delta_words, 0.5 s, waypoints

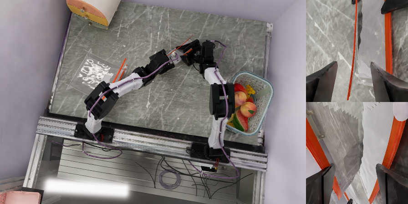R 154 1333 544, -52 55 65, 34 84 -43, 65. L 54 1290 486, 46 57 68, 56 40 -72, 54. Camera 1371, 0 98 20, 100 0 0

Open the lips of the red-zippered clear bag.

R right 3 down 11 near 7 tipnear 3 cw 1 tipright 2 open 1 L left 11 down 16 near 1 ccw 1 tipleft 2 close 1
